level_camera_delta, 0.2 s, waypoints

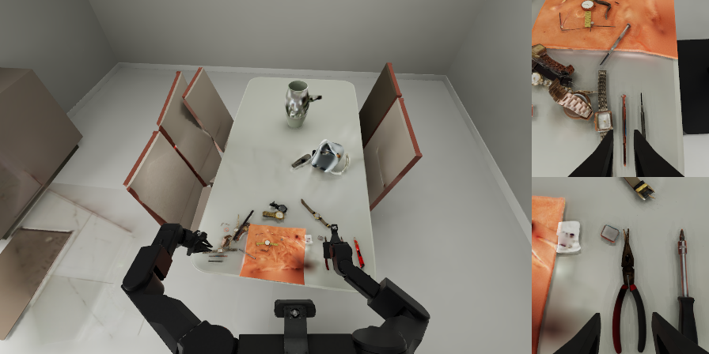R 254 1107 494, -1 88 47, 100 1 2, 39. L -295 1118 509, 73 68 -2, -3 1 -100, 16. Camera 1200, -3 77 64, 100 3 0

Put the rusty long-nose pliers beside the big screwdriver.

done
